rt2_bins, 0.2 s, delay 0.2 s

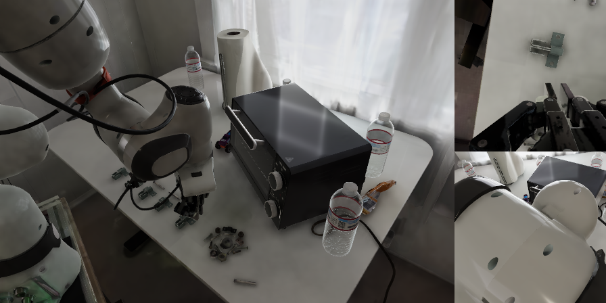R 340 -42 60, -4 13 -99, 87 50 3, 13. Camera 190 -541 647, 35 70 -62, 86 -51 -9

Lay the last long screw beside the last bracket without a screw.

0 129 108 127 125 126 137 218
